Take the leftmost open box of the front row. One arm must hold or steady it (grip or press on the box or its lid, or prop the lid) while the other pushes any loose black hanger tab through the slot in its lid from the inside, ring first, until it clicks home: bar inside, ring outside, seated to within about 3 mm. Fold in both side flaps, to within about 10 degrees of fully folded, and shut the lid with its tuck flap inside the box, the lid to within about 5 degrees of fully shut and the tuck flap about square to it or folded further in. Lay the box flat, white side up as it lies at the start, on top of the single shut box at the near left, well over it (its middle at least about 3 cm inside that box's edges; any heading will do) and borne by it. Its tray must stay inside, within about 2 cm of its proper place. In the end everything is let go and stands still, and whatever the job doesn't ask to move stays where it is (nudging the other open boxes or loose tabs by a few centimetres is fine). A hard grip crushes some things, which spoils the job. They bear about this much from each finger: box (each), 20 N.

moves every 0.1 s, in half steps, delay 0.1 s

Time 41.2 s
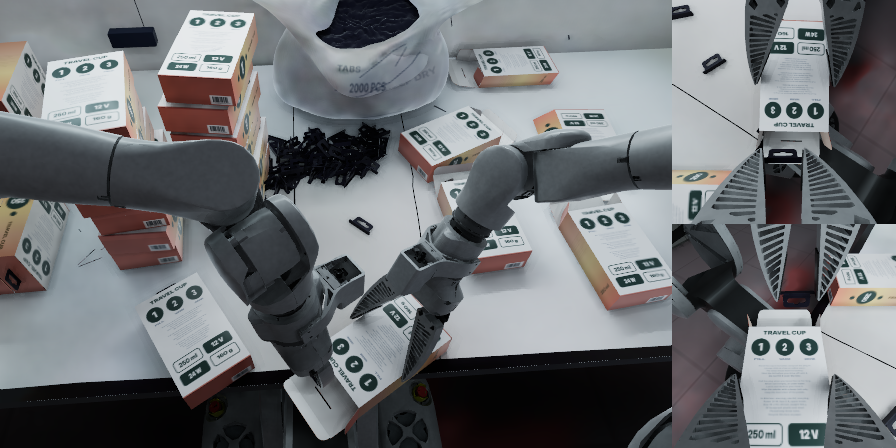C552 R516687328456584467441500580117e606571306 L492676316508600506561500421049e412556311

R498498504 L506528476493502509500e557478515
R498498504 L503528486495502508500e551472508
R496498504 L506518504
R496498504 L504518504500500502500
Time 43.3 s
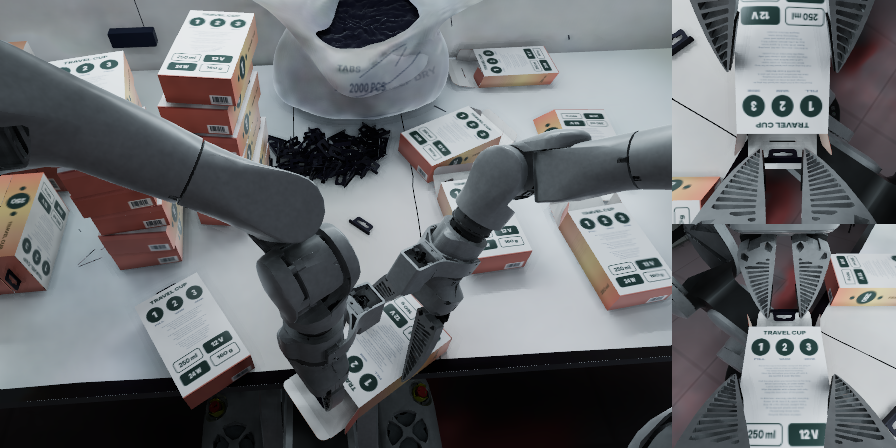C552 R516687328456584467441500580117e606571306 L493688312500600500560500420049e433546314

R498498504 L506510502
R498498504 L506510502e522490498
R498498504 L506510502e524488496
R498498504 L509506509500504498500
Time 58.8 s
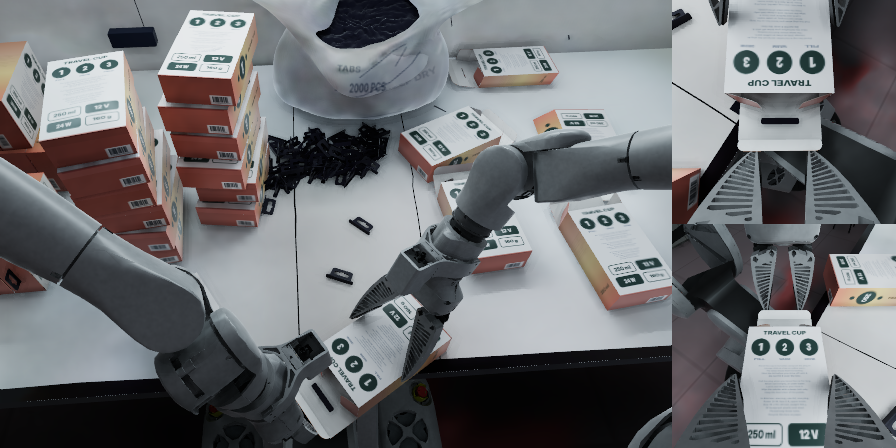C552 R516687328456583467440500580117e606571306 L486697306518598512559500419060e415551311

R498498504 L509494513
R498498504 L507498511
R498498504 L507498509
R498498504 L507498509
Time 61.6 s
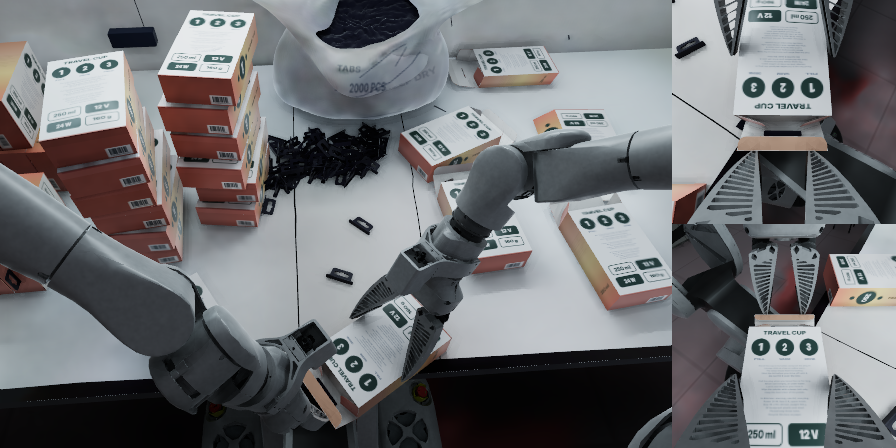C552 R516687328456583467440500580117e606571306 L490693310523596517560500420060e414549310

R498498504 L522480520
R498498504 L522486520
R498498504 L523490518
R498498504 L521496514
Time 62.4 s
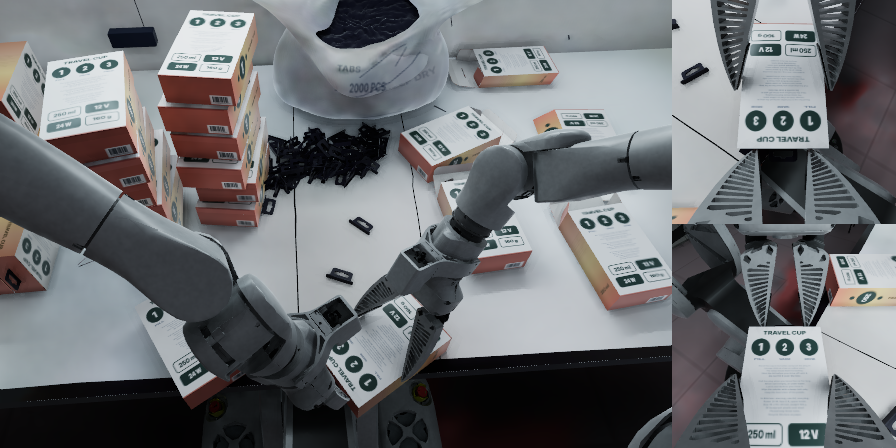C552 R516687328456583467440500580117e606571306 L497689315523596517559500420060e419545310

R498498504 L466486473
R498498504 L456470470
R498498504 L458456474
R498498504 L458444476
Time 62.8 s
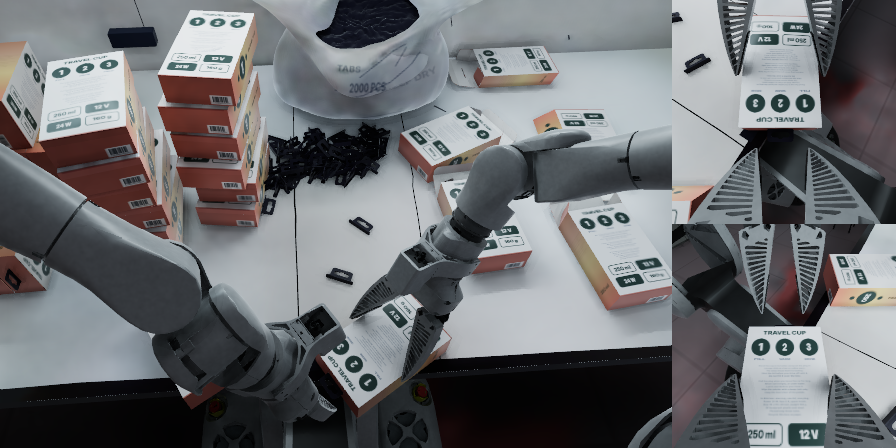C552 R516687328456583467440500580117e606571306 L491685310524596517559499420060e413542306

R498498504 L460436475
R498498504 L477460486
R498498504 L492486497
R498498504 L496498496
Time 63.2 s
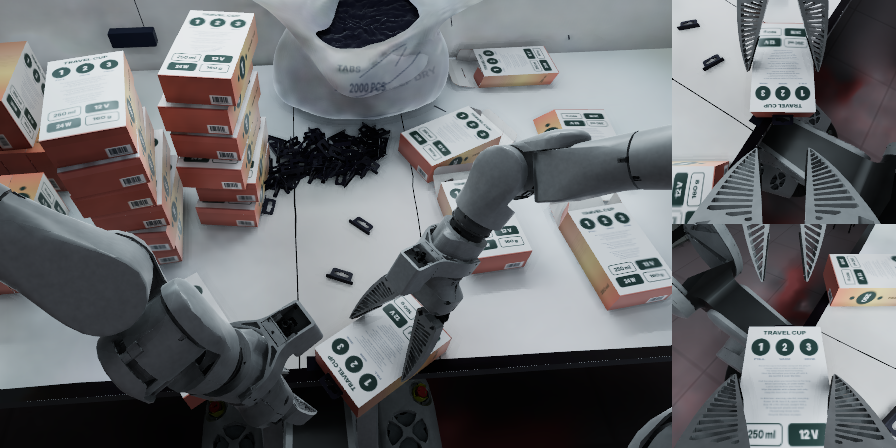C552 R516687328456583467440500580117e606571306 L485676307524596518560500420060e405535298

R498498504 L496500496
R498498504 L496502496
R498498504 L498502496
R498498504
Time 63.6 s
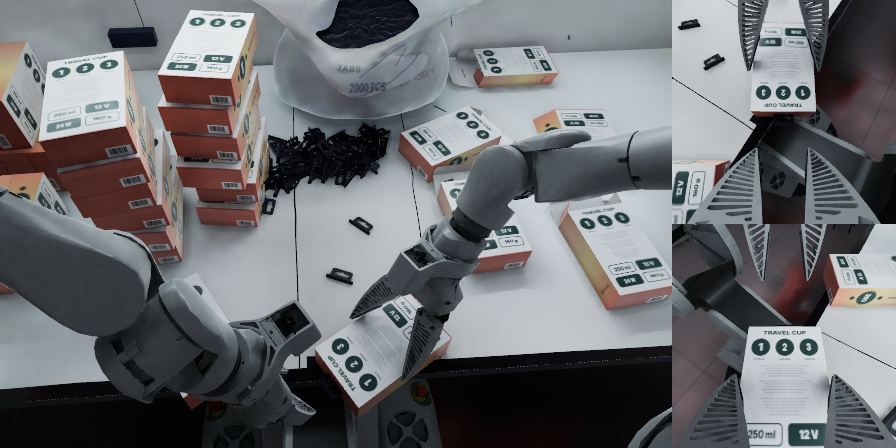C552 R516687328456583467440500580117e606571306 L485676307523596518560500420060e404535297

R498498504
R498498504500500500514
R498498504
R498498504
R496498504
R498498502
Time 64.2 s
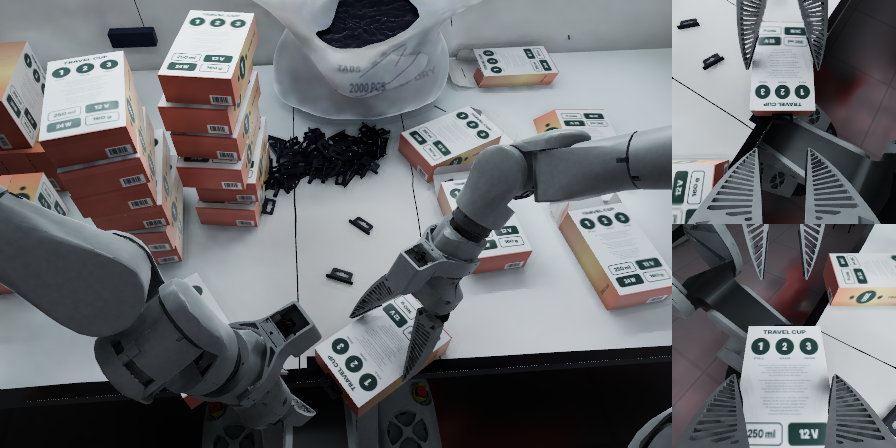C552 R516687329456583467440500580119e606571306 L485676306523596518559500420060e404535297

hold
R500500502509500489500
R500500502516500479500
R504498502520498476500
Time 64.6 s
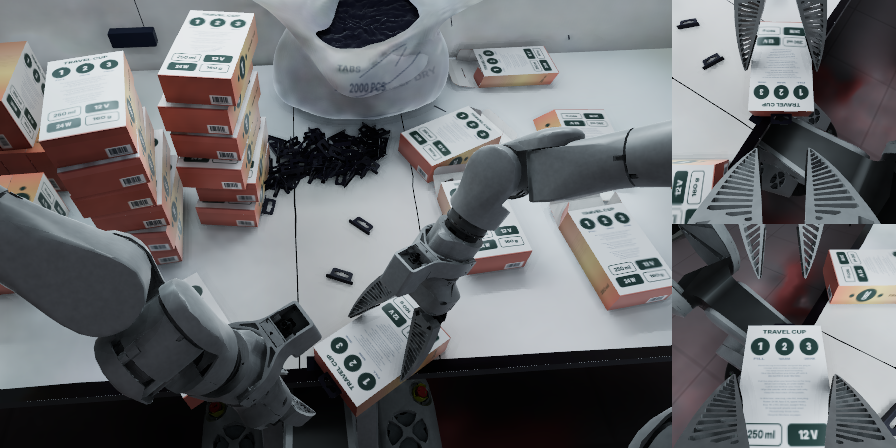C552 R515687329460587470441500581119e605569307 L485676306523596518559500420060e404535297

R506500502520498474500
R506500502511498483500
R502498500502498494500
hold
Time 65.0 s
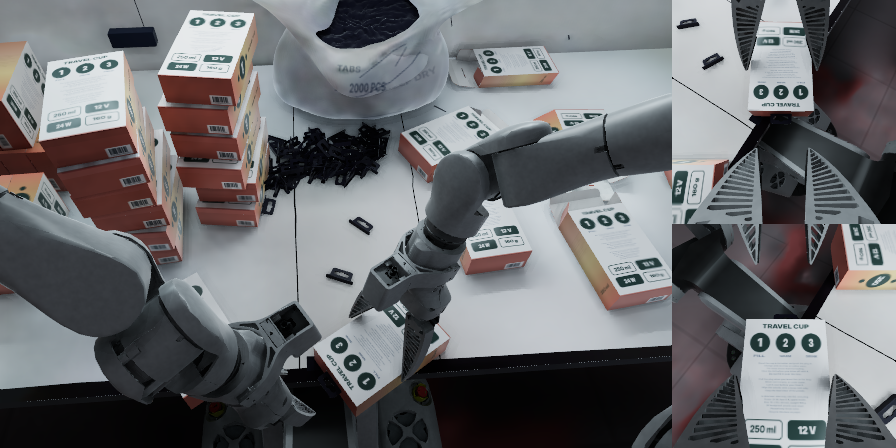C552 R516688329472594479440500580119e601561309 L485676306523596518559500420060e404535297

hold
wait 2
R500498500500500500495 L493492493498500502500
R500498500500500500495 L487486485
R500500500500500500494 L485480483
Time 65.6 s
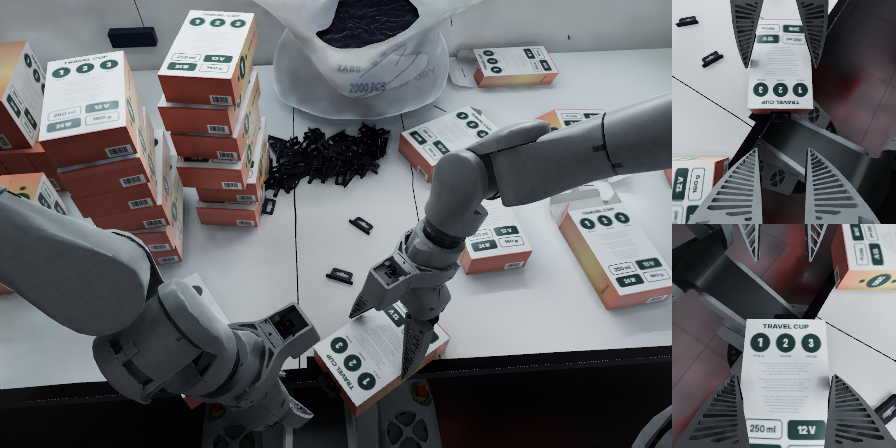C552 R516688329472594479440500580117e601561310 L484676305523596517559500419060e404534296

R500500500500500500495 L483482483498500502500
R500500500500500500495 L483482485
R500500500500500500495 L485480485498498504500
R500500500500500500507 L484480481
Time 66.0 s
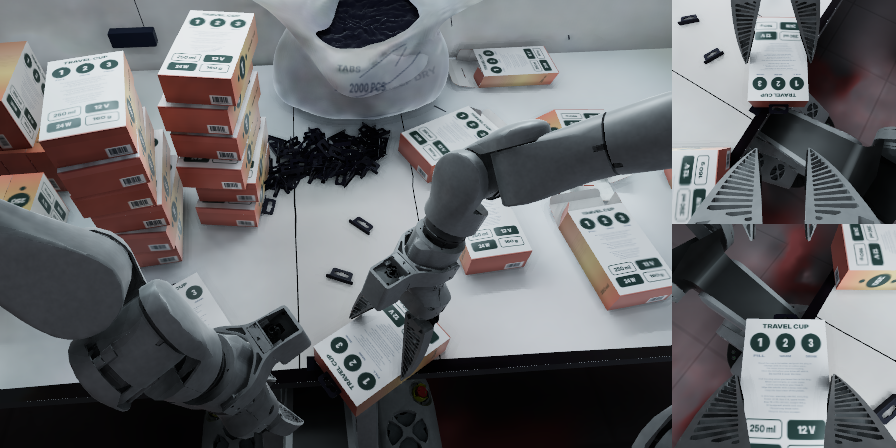C552 R516688329473594479440500580116e601561310 L481672301521596515559500419060e401531292

L483480487
L489488493
L489488491498498502500
L485486485
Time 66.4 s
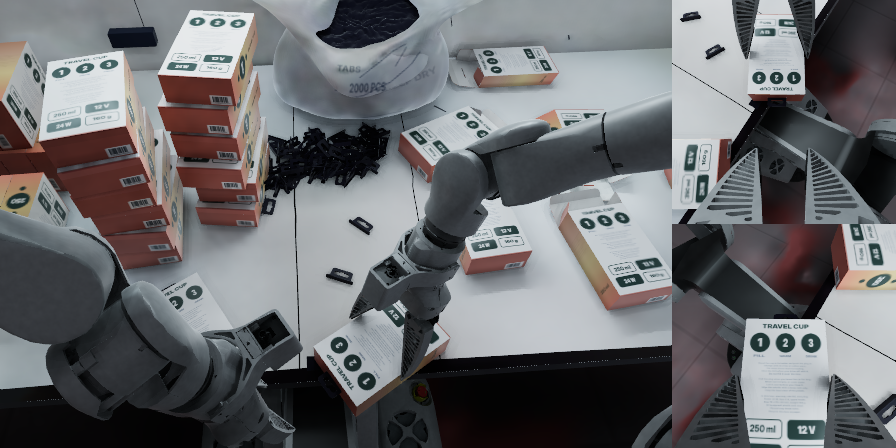C552 R516688329473594479440500580116e601561310 L478669299520597515559500419060e399529288

L485482485498500502500
L483482483
L483480483498498502500
L486480481
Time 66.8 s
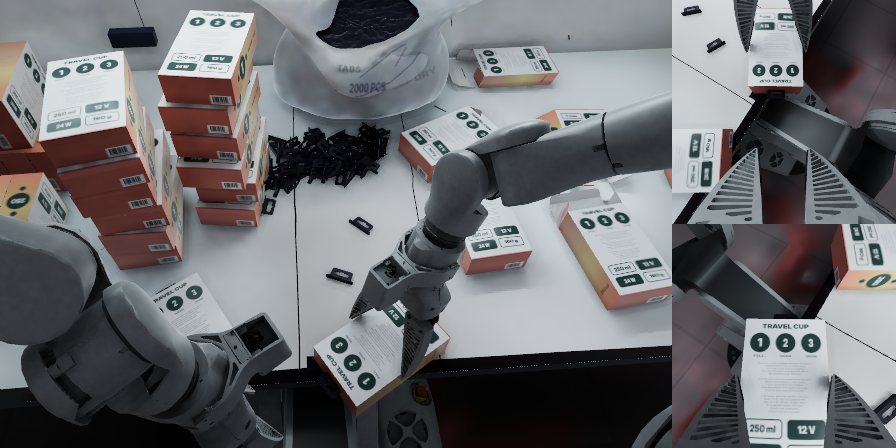C552 R516688329473594479440500580116e601561310 L475666295518597513559500419060e397526283

L487480485500500502500
L485482483498500504500
L491488491
R500498500 L498494498
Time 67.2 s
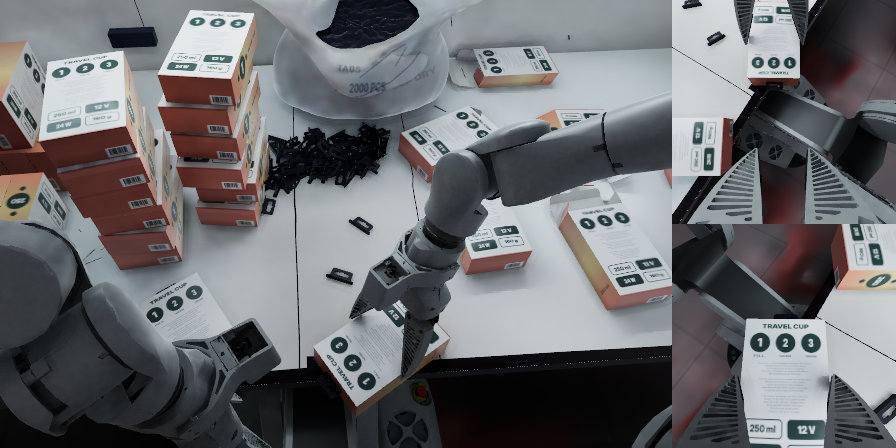C552 R516688329473594479440500580116e601561310 L472663292516598512559500419060e395524278

R500496500
R500490500
R500484498
R490482499
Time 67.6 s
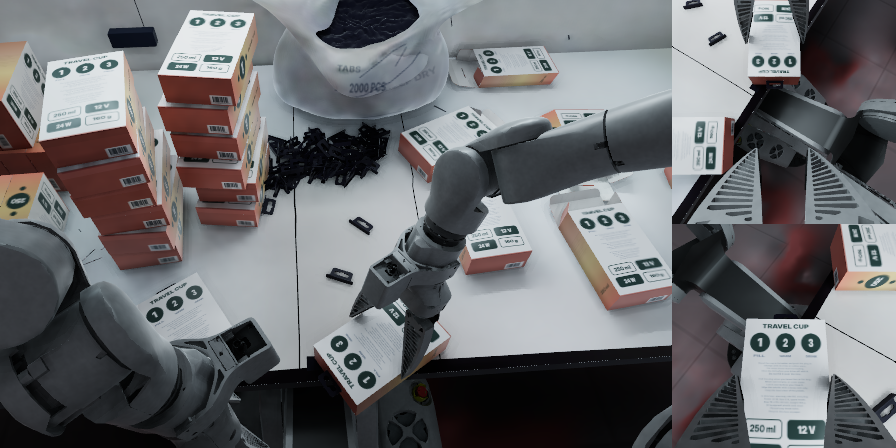C552 R516686329473594479440500580116e601560309 L472662292516598512559501419060e395524277

R480482500
R478482500
R482486499
R482486500
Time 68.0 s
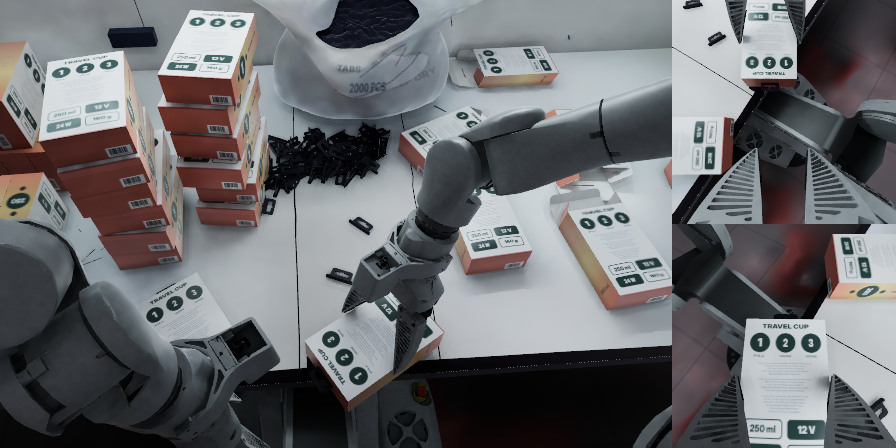C552 R513683329472594479440500580116e599559310 L472662291516598512559500420060e395524277

R480484500
R478482500
R484486501
R484486501
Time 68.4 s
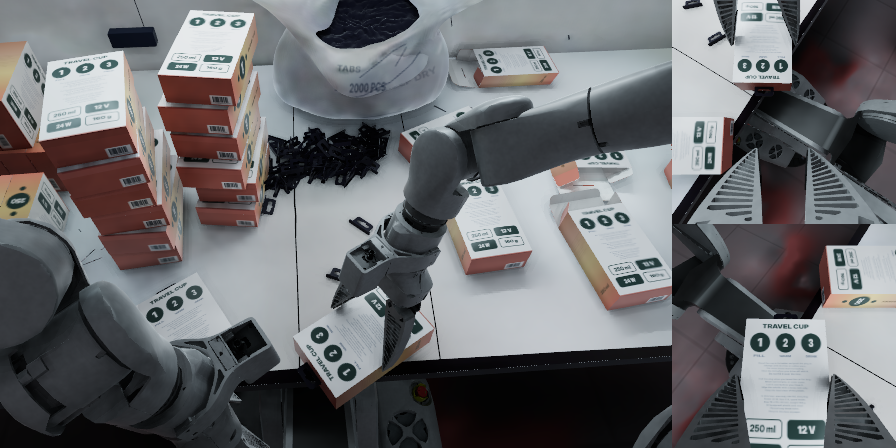C552 R508679330472594479440500580116e597557312 L472662291516598512559500420060e395524277

R480484500
R478482500
R484486503
R484486503
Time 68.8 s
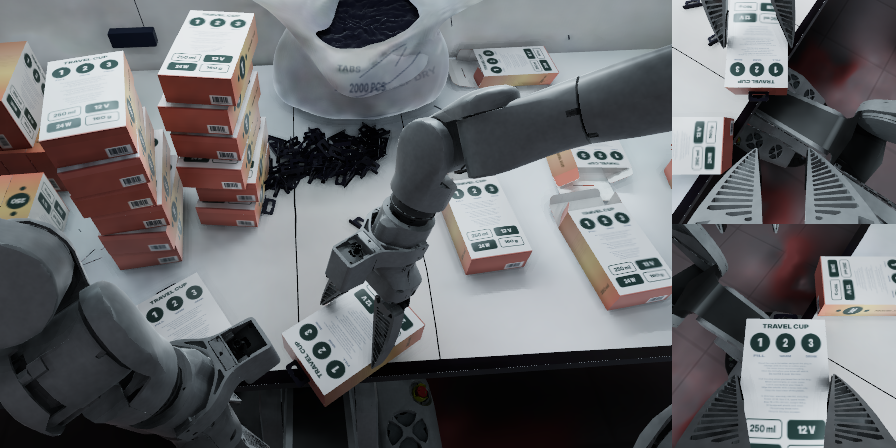C552 R504676329472594479440500580116e594555313 L472662291516598512559500420060e395524277

R480484502
R478482502502498500500
R482486502
R480490502
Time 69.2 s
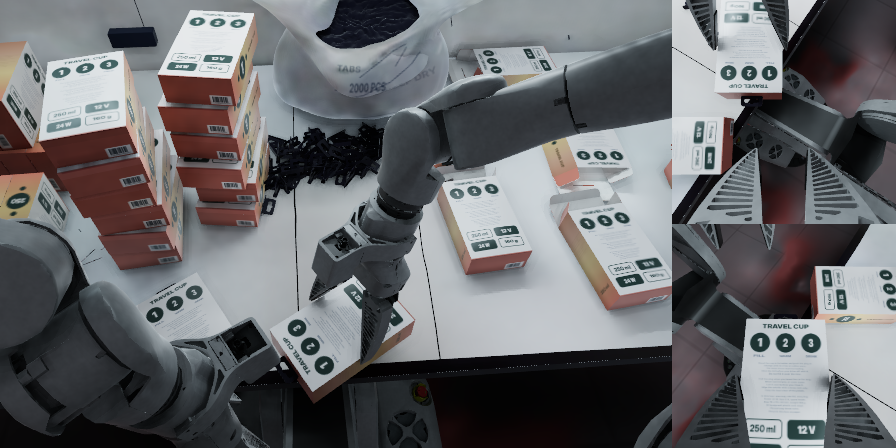C552 R500673330472594479439500579116e591554315 L472662291516598512559500420060e395524277

R476492504
R474494502
R474496500
R474496502
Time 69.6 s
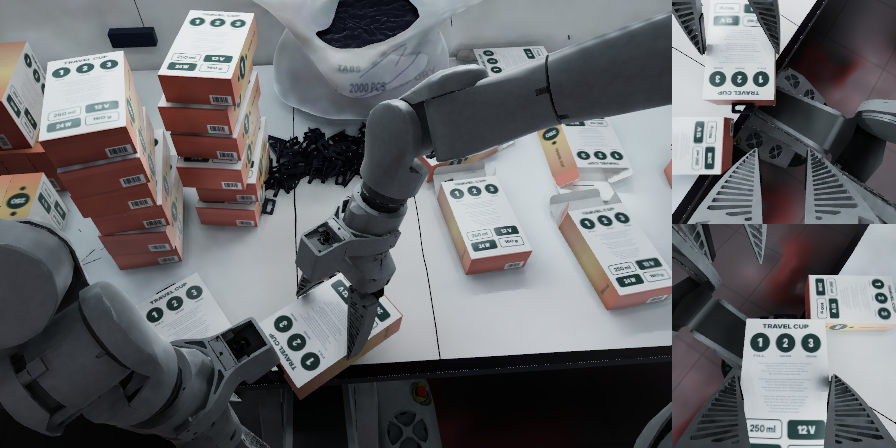C552 R495670330472594479439499579116e588553317 L472662291516598512559500420060e395524277

R486500503
R484504501
R476504502
R472502502500498500500
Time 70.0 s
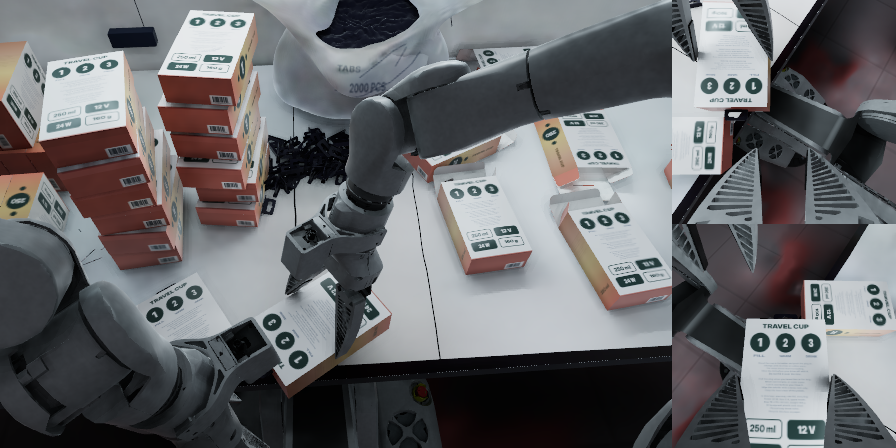C552 R490670330472594479439499579116e584553318 L472662291516598512559500420060e395524277

R472504502e469496513
R472504500e467496513
R472504500
R470502501
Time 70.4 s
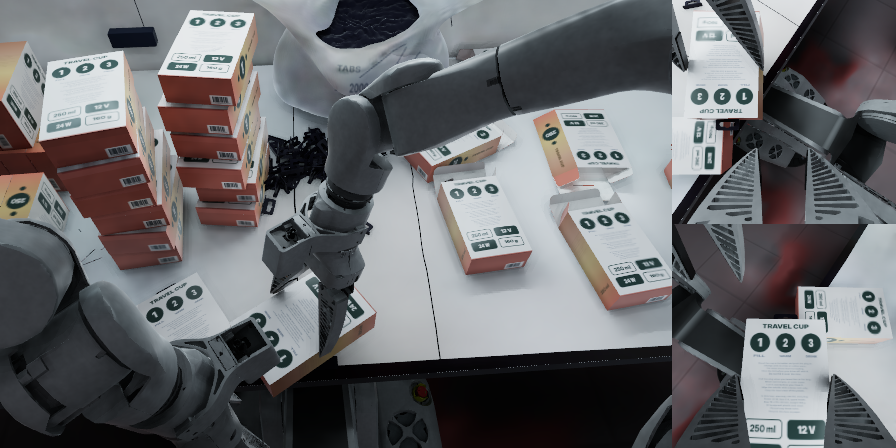C552 R485670331472594479439499579116e579552321 L472662291516598512559500420060e395524277

R472502502
R474504502
R472504500
R472504500500498500500
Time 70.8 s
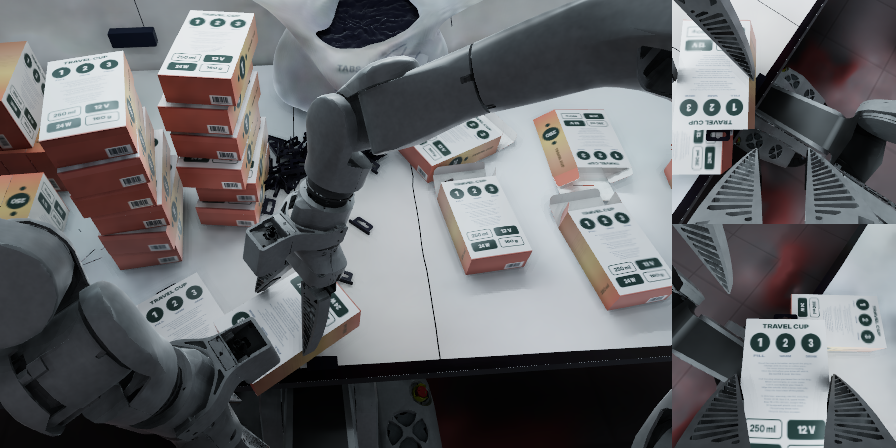C552 R479670331472594479438499579116e574553323 L472662291516598512559500420060e395524277

R472504502
R472504500
R472504500
R472504500
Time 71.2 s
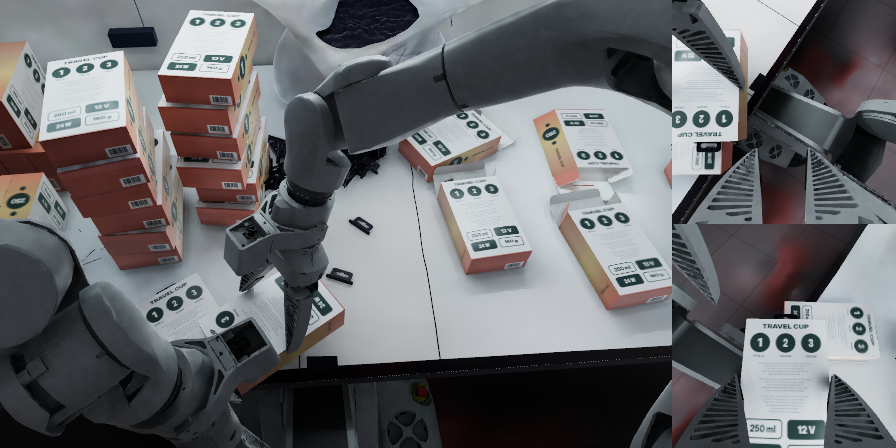C552 R473670332472594479438499578116e569554324 L472662291516598512559500420060e395524277

R474504500
R474504500
R472504500
R472504500
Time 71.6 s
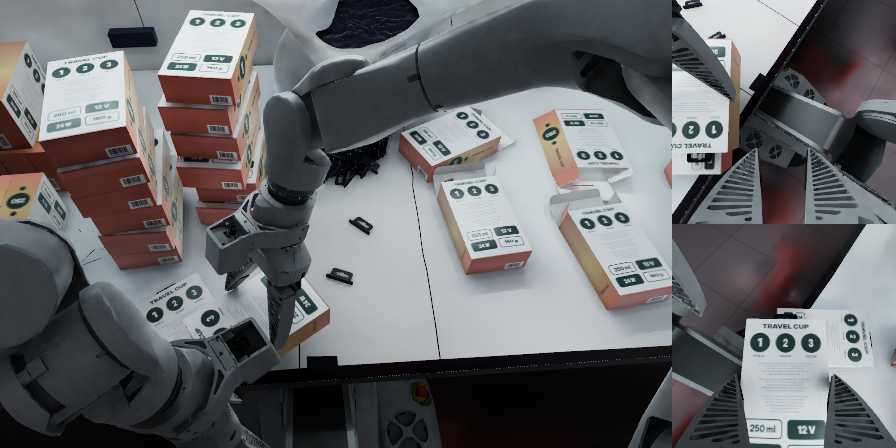C552 R468670332472594479438499578116e564555325 L472662291516598512559500420060e395524277

R472504500498498498500
R472502500
R470502499
R472504500
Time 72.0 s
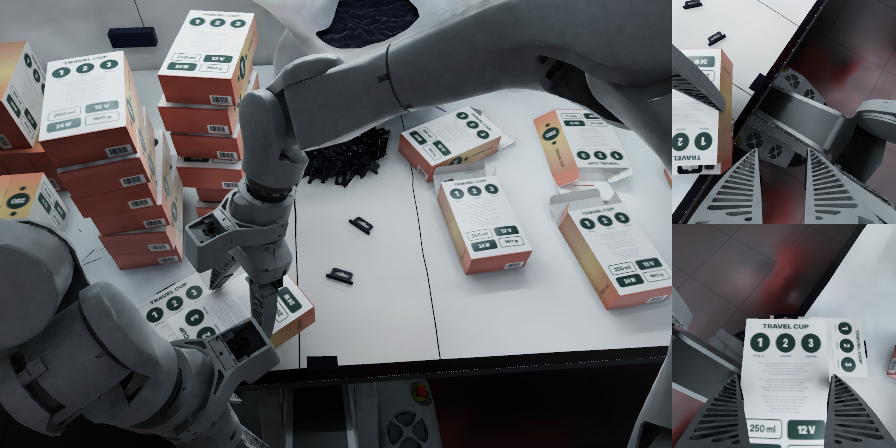C552 R461670333473594479437500578116e558557326 L472662291516598512559500420060e395524277

R474504498
R474504498
R472504500
R470504499
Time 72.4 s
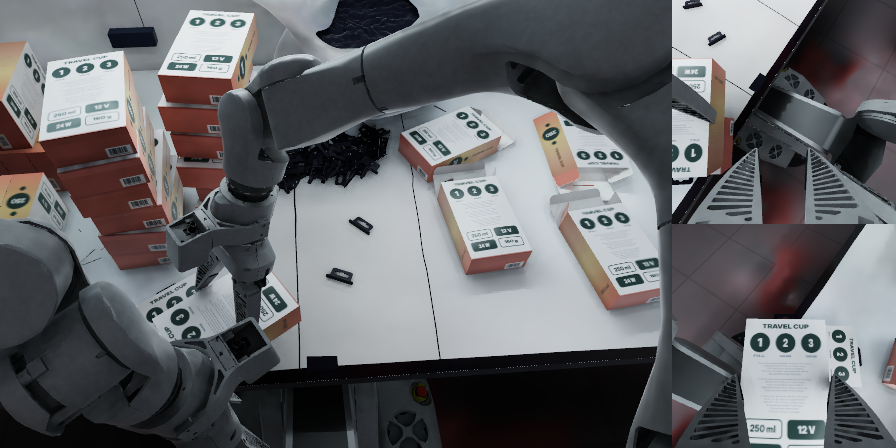C552 R455670333473594479437500578116e552559327 L472662291516598512559500420060e395524277

R470502499
R472502500
R472504500500498500500
R474504498
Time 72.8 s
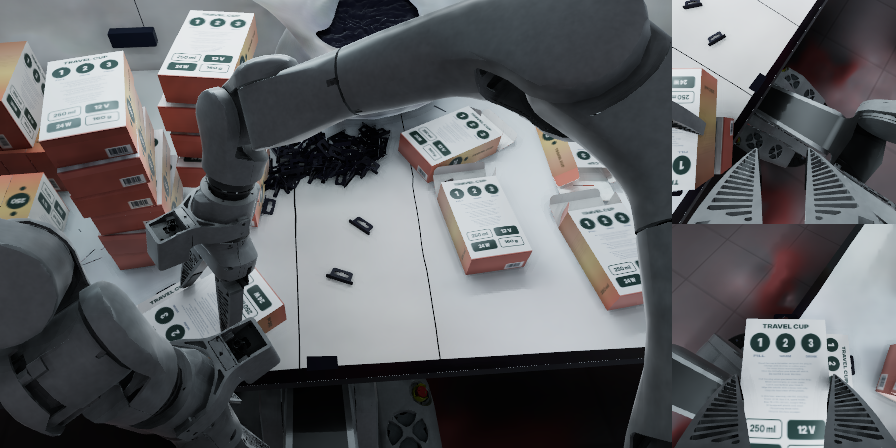C552 R449670333473594479437500578116e547561327 L472662291516598512559500420060e395524277

R476504498
R482502499
R484502499e482500497
R484504501
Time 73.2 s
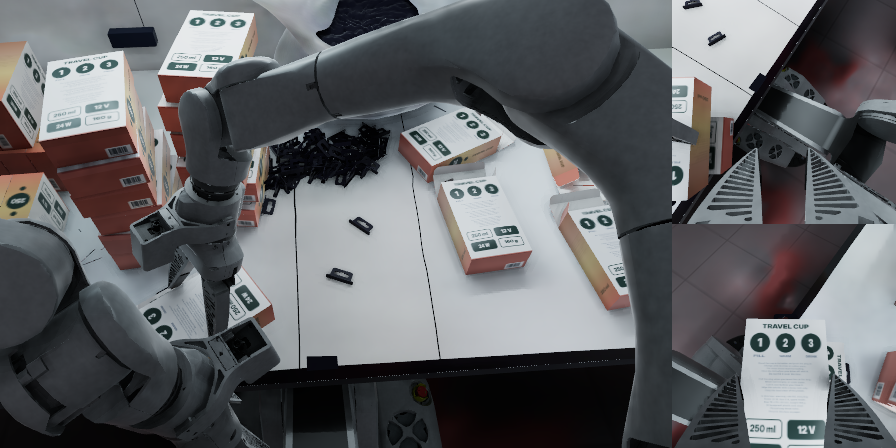C552 R445670333473594478436500577116e543562327 L472662291516598512559500420060e395524277

R486504503
R488504501
R488506497
R486504497
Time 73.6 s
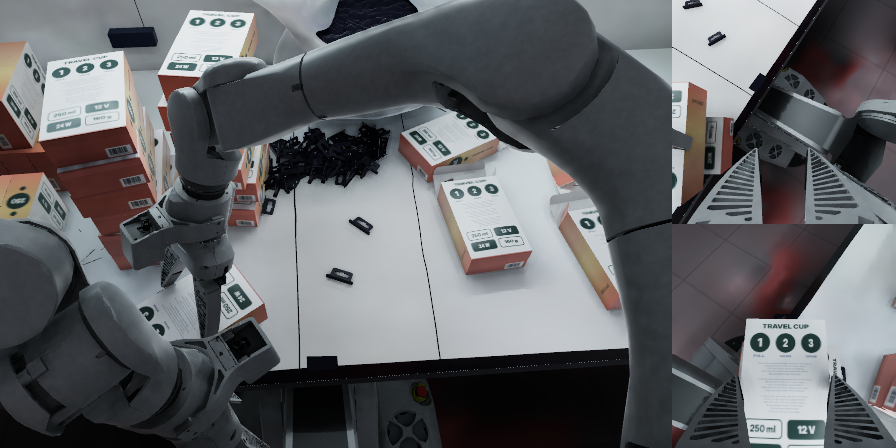C552 R442671334473594479437499577116e540563326 L472662291516598512559500420060e395524277

R486502497
R488502497
R490502497
R492502499
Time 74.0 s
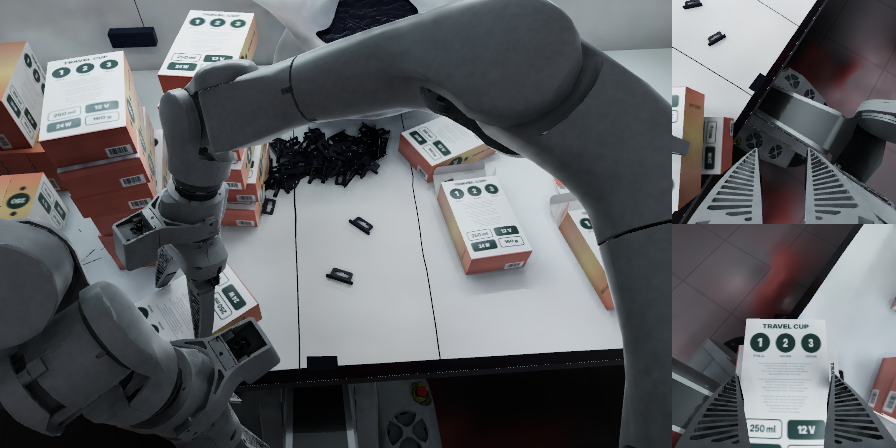C552 R440671334473594479436500577116e538564326 L472662291516598512559500420060e395524277

R492502499
R492502497
R492502497
R494502500
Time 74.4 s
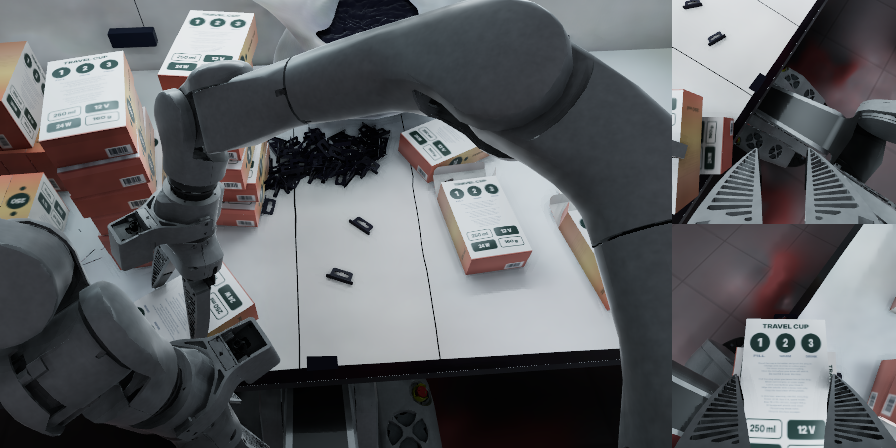C552 R438671334473594479436500577116e536564326 L472662291516598512559500420060e395524277

R494502500
R496502498
R498504498
R500506500
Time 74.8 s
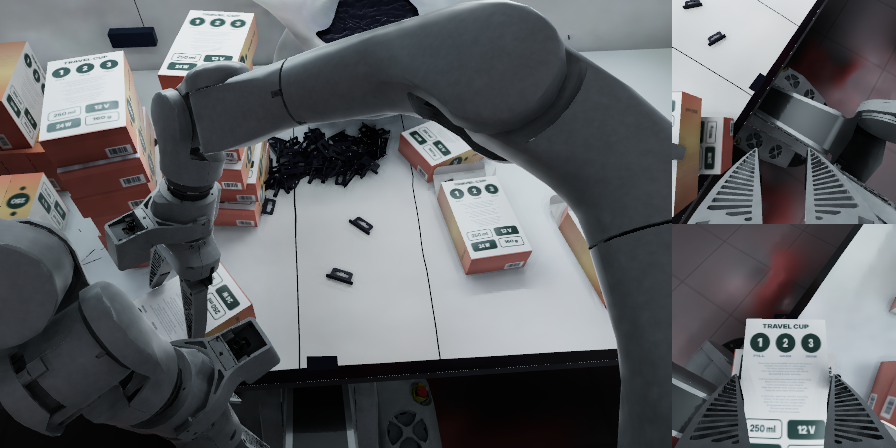C552 R438671334473594478436500577116e536565326 L472662291516598512559500420060e395524277

R500506500
R500508500
R500508500
R500508502
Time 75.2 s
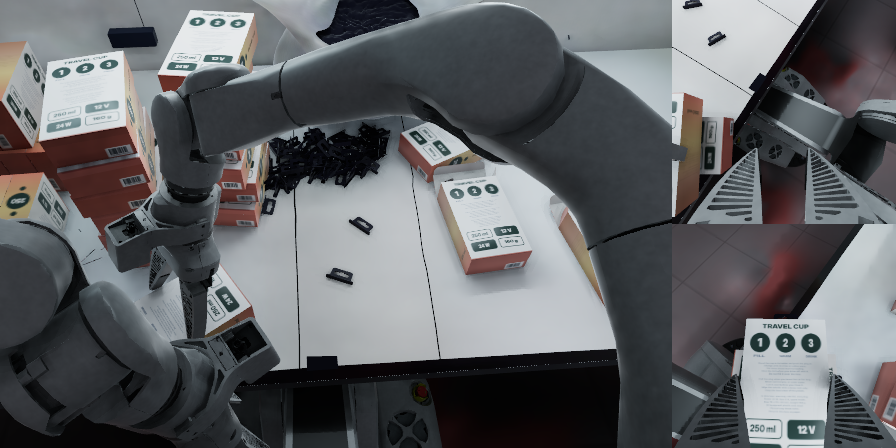C552 R437672333473594478436500577116e535565326 L472662291516598512559500420060e395524277

R500510502
R502510502
R502508504
R504506504
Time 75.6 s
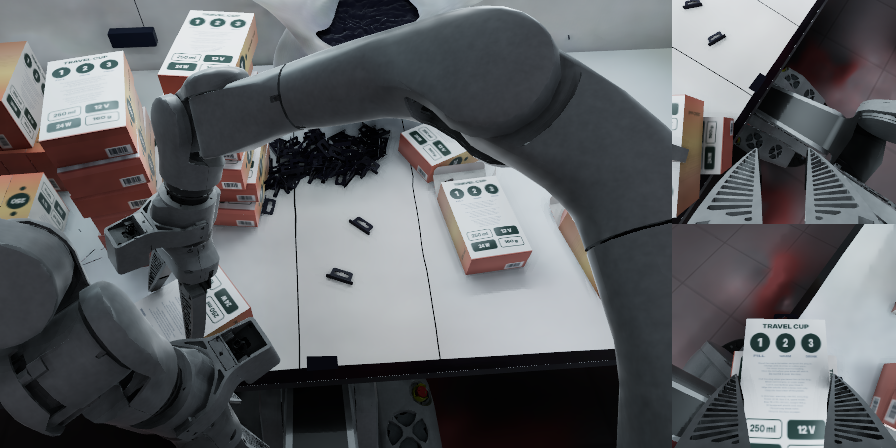C552 R437673333473594478437500577116e535566326 L472662291516598512559500420060e395524277

R504506502
R504506502
R504504502
R504504502
hold
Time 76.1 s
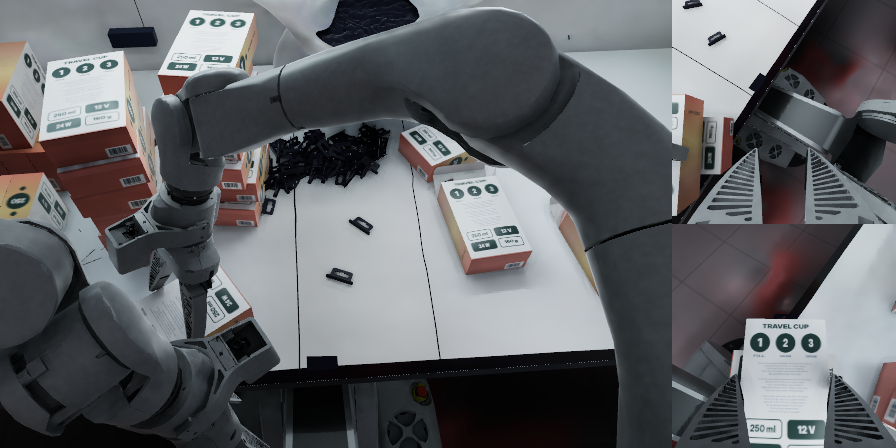C552 R437673333473594478436500577116e535566326 L472662291516598512559500420060e395524277

hold
hold
hold
R500500500500498500514
R500500500500498500505
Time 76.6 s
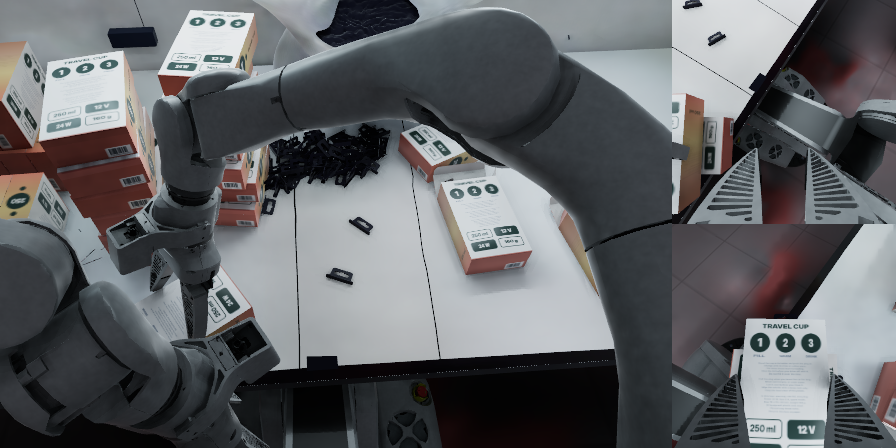C552 R437673333473594478436500577116e535566326 L472662291516598512559500420060e395524277

hold
hold
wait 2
R500470500
R500442498
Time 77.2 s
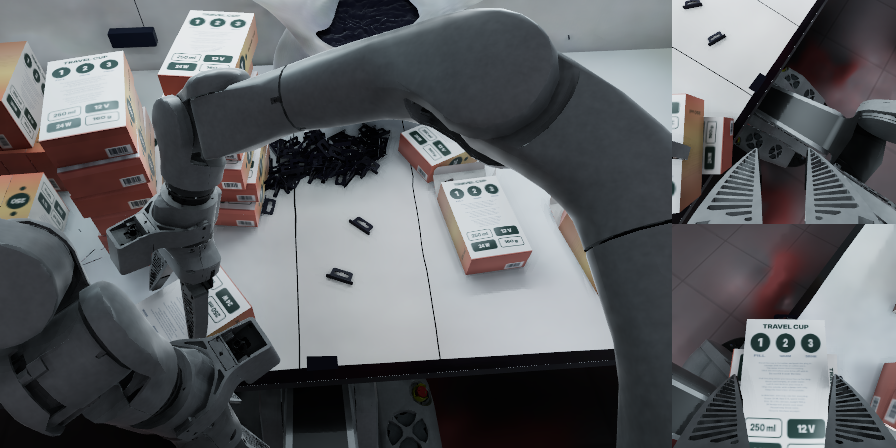C552 R438673333474594478436500576119e535565326 L472662291516598512559500420060e395524277

R505410488
R516398479
R511432489
R502474500
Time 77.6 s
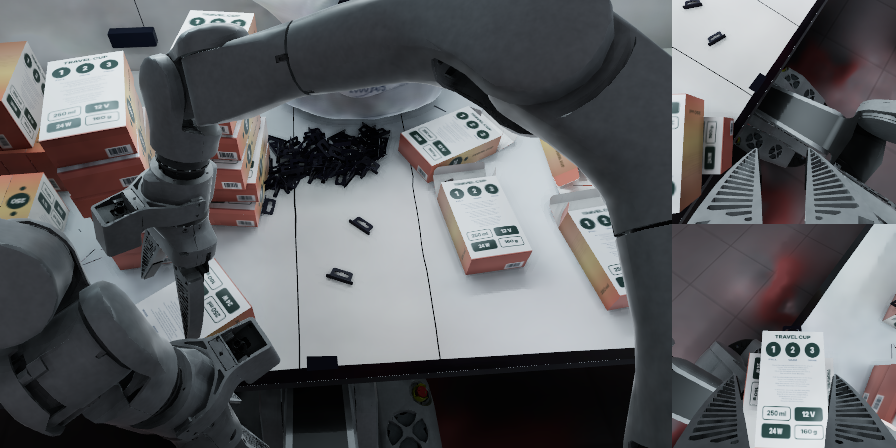C552 R440658331474594478435500576119e538556325 L472662291516598512559500420060e395524277

R498492498
R498494496
R498494496
R496494496
R496496498
hold
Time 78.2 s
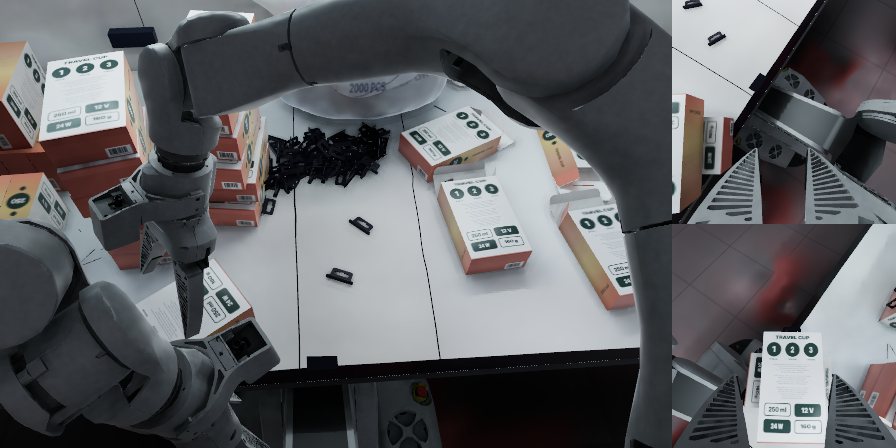C552 R440656331474594478436500576119e539555324 L472662291516598512559500420060e395524277

hold
hold
hold
hold
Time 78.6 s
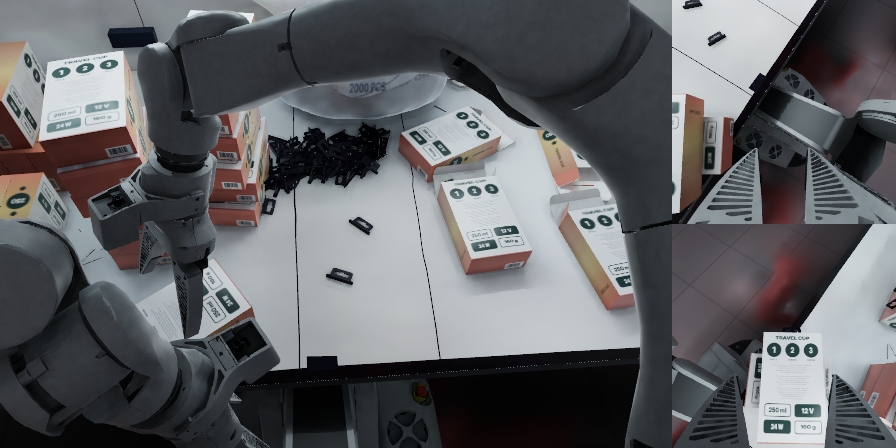C552 R440656331474594478436500576119e539555324 L472662291516598512559500420060e395524277

hold
hold
hold
hold
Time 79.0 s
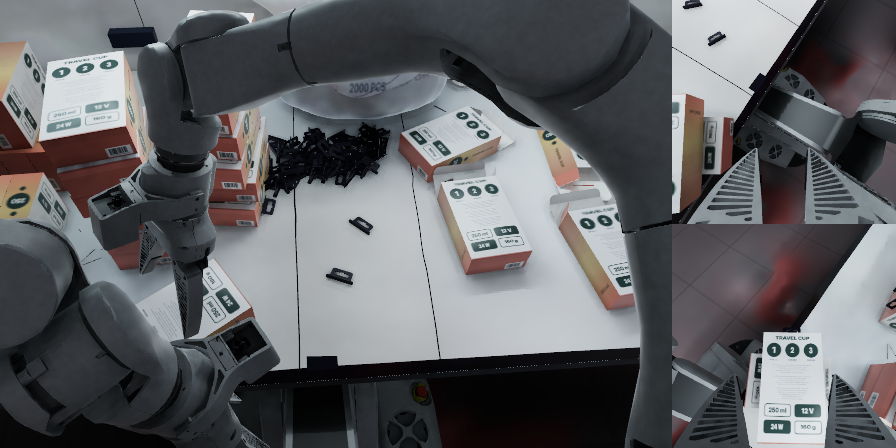C552 R440656331474594478436500577119e539555324 L472662291516598512559500420060e395524277

hold
hold
hold
hold
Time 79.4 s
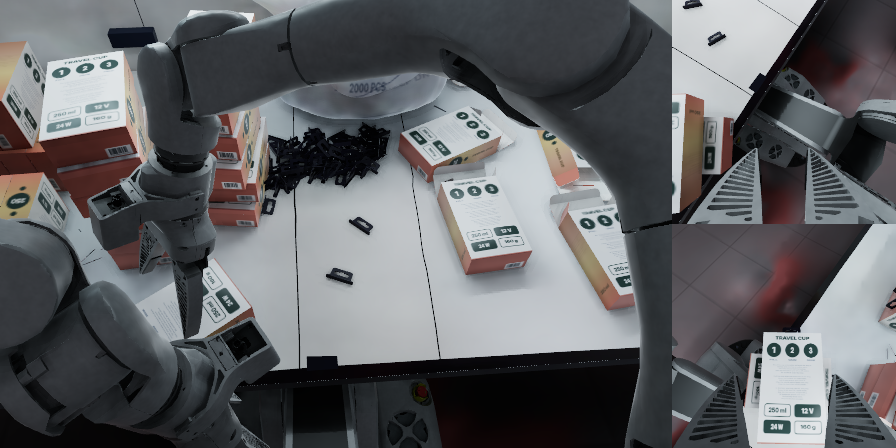C552 R440656331474594478436500577119e539555324 L472662291516598512559500420060e395524277

done
